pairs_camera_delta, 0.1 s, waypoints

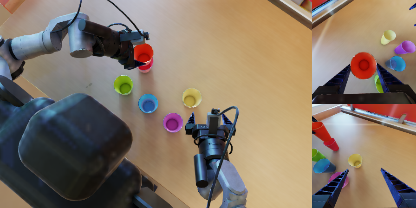R 185 37 1095, 2 -68 73, 100 2 -1, 102. L -48 -184 1118, 67 7 74, 8 98 -16, 75. Camera 1253, 0 -16 -99

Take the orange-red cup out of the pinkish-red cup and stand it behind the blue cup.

R: position x=+0 y=+0 z=+0 rotation rx=+0.1 ry=-0.1 rz=+0.2 grip=+1 | L: position x=+0 y=+0 z=+0 rotation rx=+0.2 ry=-0.3 rz=-0.1 grip=-9
